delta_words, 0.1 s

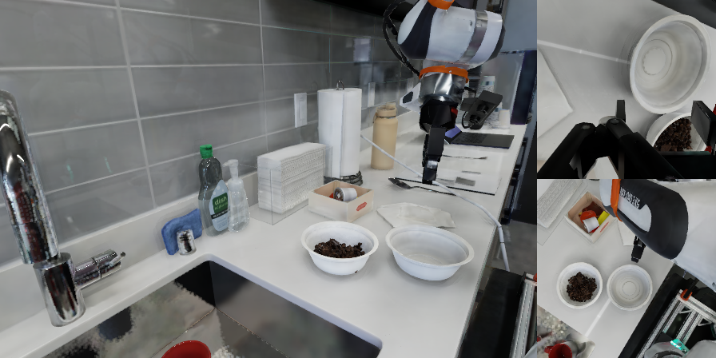R 334 231 625, -20 90 -38, -36 -43 -83, 60. Camera 385, -1 32 95, 100 5 0

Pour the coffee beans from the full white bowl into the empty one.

R right 5 up 3 near 9 tipnear 1 tipright 1 close 1
